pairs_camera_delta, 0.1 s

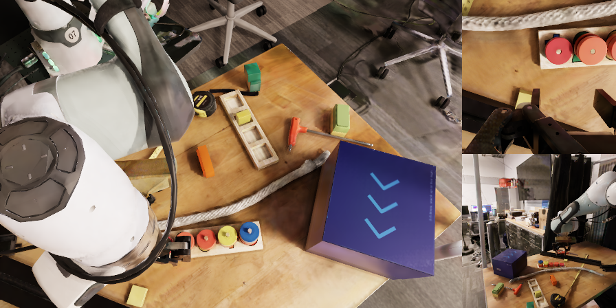R -125 174 489, 1 48 88, 100 -4 1, 56. Camera 602, 0 -45 -89

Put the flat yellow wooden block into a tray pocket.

position x=-24 y=+29 z=-9 rotation rx=+1.0 ry=+3.4 rz=+7.1 grip=-1
